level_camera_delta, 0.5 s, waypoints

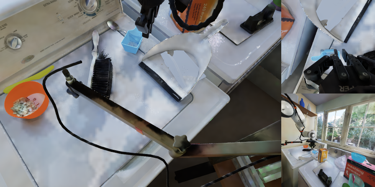R 22 413 431, -4 100 1, -41 -1 -91, 16. Camera 533, 0 89 46, 100 0 0

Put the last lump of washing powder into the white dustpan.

R485495513498497497501
